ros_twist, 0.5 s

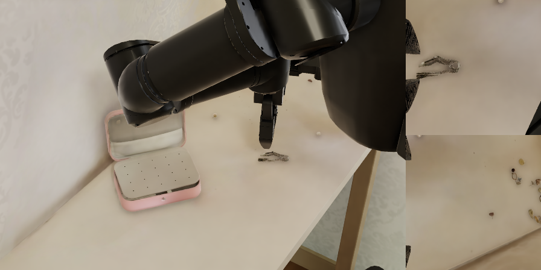R 263 -229 92, 53 9 -84, 15 -99 -1, 92. L 271 31 50, -1 -2 -100, -72 70 0, 28. Camera -561 733 964, 64 -42 -64, -55 -84 0

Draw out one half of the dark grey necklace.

right_twist: {linear: {x: 0.000, y: 0.000, z: 0.000}, angular: {x: 0.00, y: 0.00, z: 0.00}}
right_gripper: {position: 0.092}
left_twist: {linear: {x: 0.004, y: 0.003, z: 0.003}, angular: {x: 0.02, y: -0.01, z: 0.00}}
left_gripper: {position: 0.028}
